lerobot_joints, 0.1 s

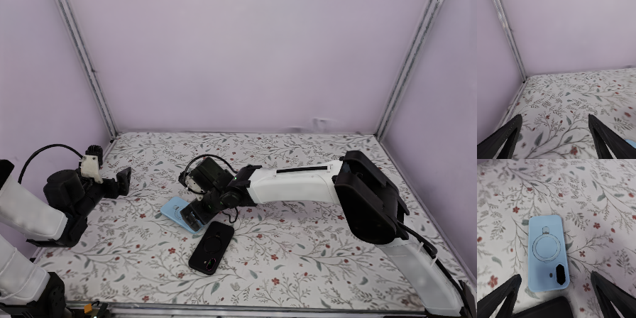R joints 63 136 107 -21 6 8, 293 133 56, 39 51 -76, 80 -60 0, 94. L joints 1 90 13 69 5 4, 372 390 135, 99 -7 -13, -8 -100 -5, 95. Camera -178 3 643, 76 2 -64, 2 -100 -1
{"right_j1.pos": 62.6, "right_j2.pos": 136.5, "right_j3.pos": 107.2, "right_j4.pos": -21.2, "right_j5.pos": 6.0, "right_j6.pos": 7.8, "right_grip.pos": 99, "left_j1.pos": 1.3, "left_j2.pos": 89.5, "left_j3.pos": 12.8, "left_j4.pos": 68.6, "left_j5.pos": 5.0, "left_j6.pos": 3.8, "left_grip.pos": 100}

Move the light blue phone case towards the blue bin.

{"right_j1.pos": 63.5, "right_j2.pos": 139.5, "right_j3.pos": 113.9, "right_j4.pos": -26.1, "right_j5.pos": 4.3, "right_j6.pos": 6.1, "right_grip.pos": 99, "left_j1.pos": 1.3, "left_j2.pos": 89.5, "left_j3.pos": 12.8, "left_j4.pos": 68.6, "left_j5.pos": 5.0, "left_j6.pos": 3.8, "left_grip.pos": 100}
